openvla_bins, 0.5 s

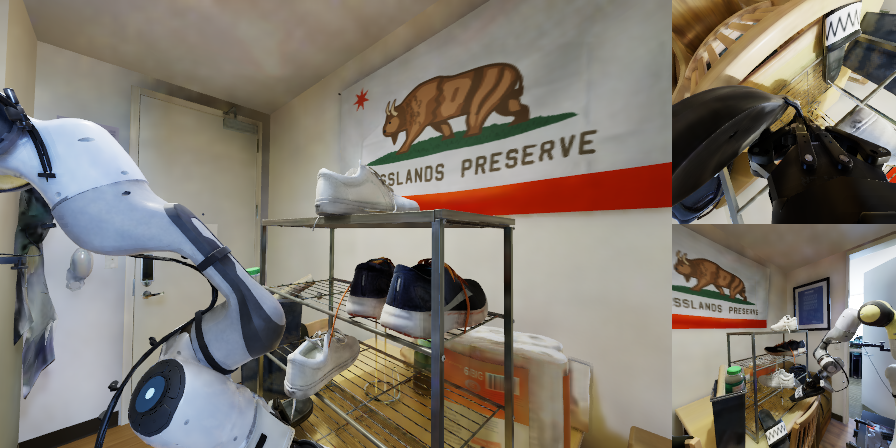R -78 423 510, 34 70 63, -28 -57 77, 6. Camera 594, 2 -100 3

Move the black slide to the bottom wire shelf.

156 143 169 127 85 86 0
